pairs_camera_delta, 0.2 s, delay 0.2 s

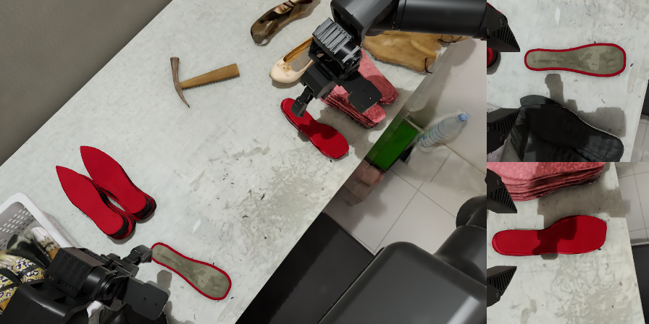R 173 -150 895, 1 24 97, -78 61 -15, 69. L -233 248 757, 0 25 97, -46 86 -22, 74. Camera 958, 0 -25 -97

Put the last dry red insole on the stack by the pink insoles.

done
